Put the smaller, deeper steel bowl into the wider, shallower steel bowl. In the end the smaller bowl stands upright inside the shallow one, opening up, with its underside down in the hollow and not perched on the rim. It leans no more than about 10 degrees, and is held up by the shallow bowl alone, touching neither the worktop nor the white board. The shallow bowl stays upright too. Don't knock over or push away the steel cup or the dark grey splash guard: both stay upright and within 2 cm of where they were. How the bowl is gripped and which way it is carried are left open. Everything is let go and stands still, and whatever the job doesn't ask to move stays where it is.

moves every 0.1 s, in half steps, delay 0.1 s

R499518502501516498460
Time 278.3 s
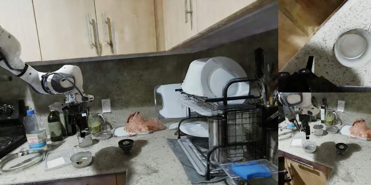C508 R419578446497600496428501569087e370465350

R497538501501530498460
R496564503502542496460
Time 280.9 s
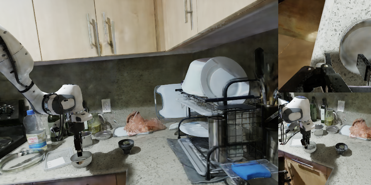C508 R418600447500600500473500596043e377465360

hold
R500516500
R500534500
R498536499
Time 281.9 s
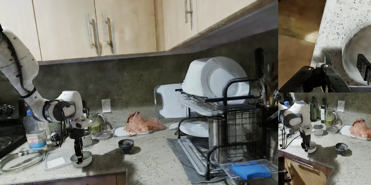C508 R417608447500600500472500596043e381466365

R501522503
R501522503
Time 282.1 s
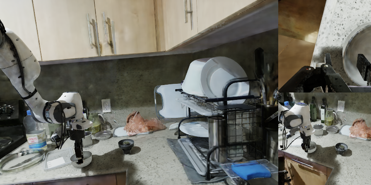C508 R417609447500600500472500596043e382467366

R501522503
R501518503
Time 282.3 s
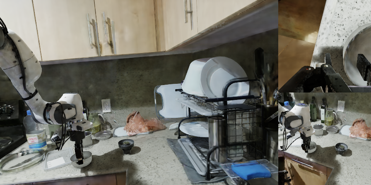C508 R417611447500600500472500596043e382467367

R499516502
R499510502500502500460
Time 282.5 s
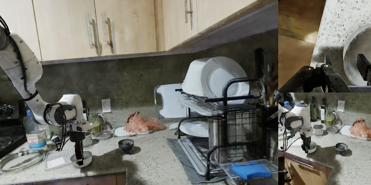C508 R417612447500600500472500596043e383467367

R501508503500502500460
R502506501500500500460
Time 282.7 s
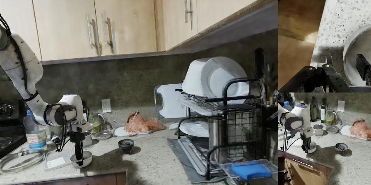C508 R417612447500600500473500596035e383467368

R500506500499500502470
R500504500499500502480
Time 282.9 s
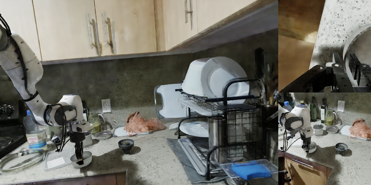C508 R417612447500600500473500596014e383467368

R500504500499500502491
hold
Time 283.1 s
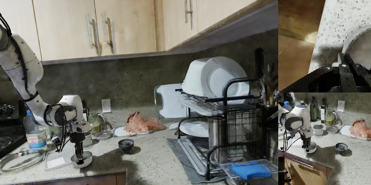C508 R417612447500600500473500596003e384467368

hold
hold
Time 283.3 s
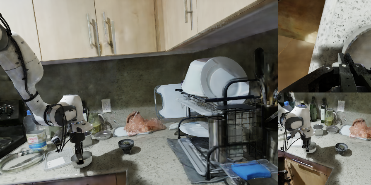C508 R417612447500600500473500596003e384467368

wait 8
R500482500
R500462500
R509434518
R516408535
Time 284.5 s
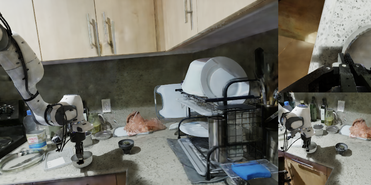C508 R418612447500600500473500596003e384467368

R526414558
R531428575
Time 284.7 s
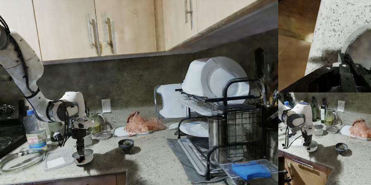C508 R419607450500600499474501596003e383467367

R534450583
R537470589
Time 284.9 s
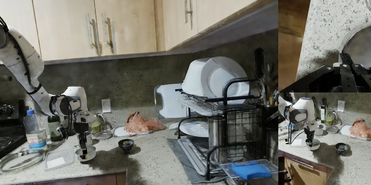C508 R422602455500600500474500596001e383467368

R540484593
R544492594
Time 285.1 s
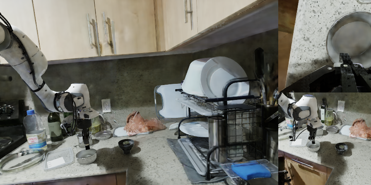C508 R424600461500600501473499596000e386468370

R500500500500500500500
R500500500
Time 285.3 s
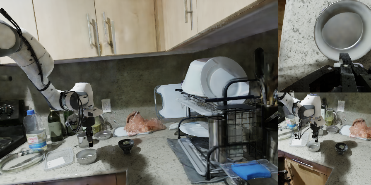C508 R427600467499600501473499596000e389470374

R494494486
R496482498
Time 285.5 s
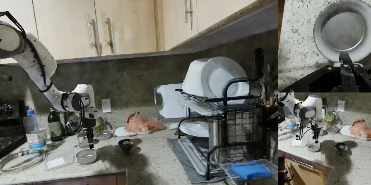C508 R426602466498600500473500596000e390470375

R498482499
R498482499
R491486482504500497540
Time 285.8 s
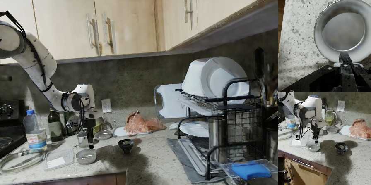C508 R426602466498600500473500596000e390470375

R485490463505500496540
R476496442503500495540
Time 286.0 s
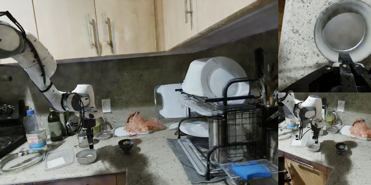C508 R426602466498600500473500596007e390470375

R471500429503500495531
R477494441504500497521
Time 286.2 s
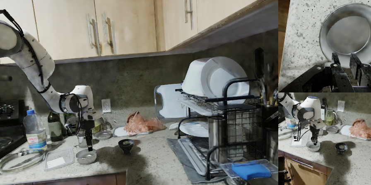C508 R425604462499600500473500596027e389470373

R480500451504500497511
R483506462
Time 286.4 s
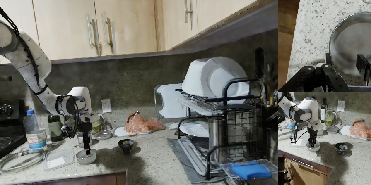C508 R424605458500600499473501596042e387469371

R486510470
R489512478
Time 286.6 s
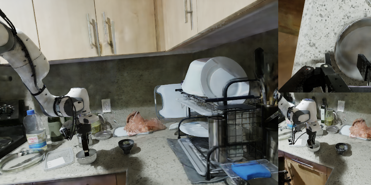C508 R423606456500600499473501596043e386468370

R494512486
R496510491
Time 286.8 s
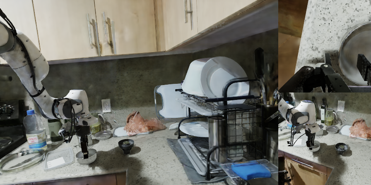C508 R422608454500600499473501596043e386468370

R498508495
R499510497
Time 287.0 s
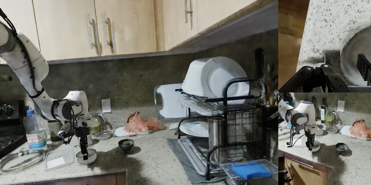C508 R421609454500600500473500596043e386468370

R500514500504498497500
R502512501
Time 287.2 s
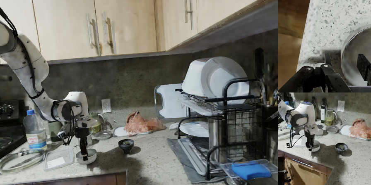C508 R421610453500600500473500596043e386468371

R503510499
R503506499
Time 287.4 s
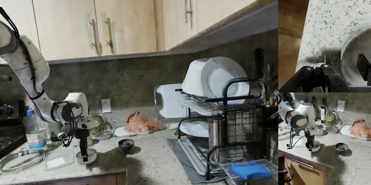C508 R421611454500600500473500596043e387469371

R503502499502500496460
R505498498503500495460
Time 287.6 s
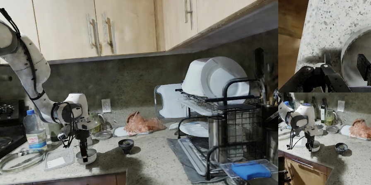C508 R421612454500600500473499596042e388469372

R505496498503500495460
R504496497502500496470
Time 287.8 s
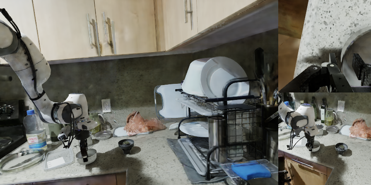C508 R421612454500600501472499596024e388469372

R504496497502500496480
R503494499502500496491
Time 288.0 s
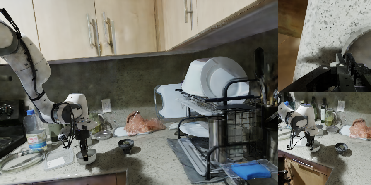C508 R421612454500600501472499596006e388469372

R500496496
R498496495
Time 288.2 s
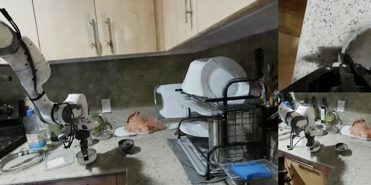C508 R422612454501600502472499596003e388469372

R498496495
R497496496
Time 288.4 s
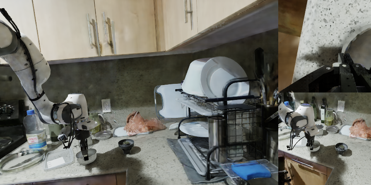C508 R422612454501600502472499596003e387469372

R499498497
R498498499
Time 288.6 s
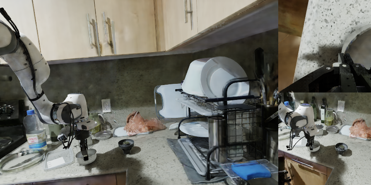C508 R422612453502600502472499596003e387469372

hold
hold
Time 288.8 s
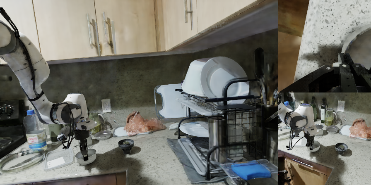C508 R422612453502600502472499596003e387469371

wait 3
R501490503
R501482503
R499470502
R500462500
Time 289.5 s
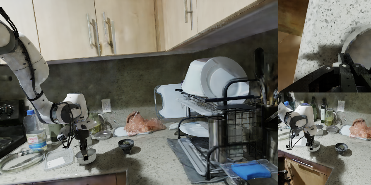C508 R422611454502600502472499596003e386468371

R496468498
R496476498
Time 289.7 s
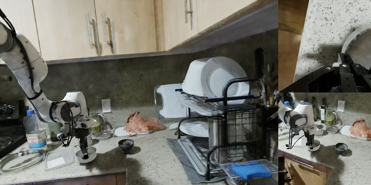C508 R422609454503600502472499596003e385468370

R494486499
R492494498
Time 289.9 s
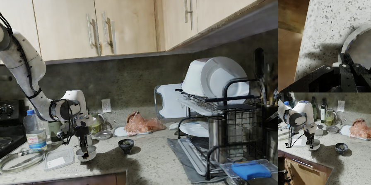C508 R423607454504600502472499596002e384468369

R491498500497500505497
R491498500497500505497
